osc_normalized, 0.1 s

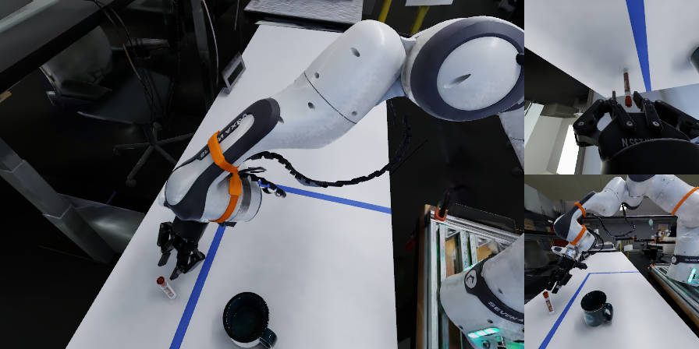R 684 182 105, 25 61 -75, -93 36 -2, 45. Camera 381 341 774, 23 -59 -77, -93 -36 0

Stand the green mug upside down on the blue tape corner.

[-0.057, 0.008, 0.005, -0.080, 0.052, -0.065, -0.03]
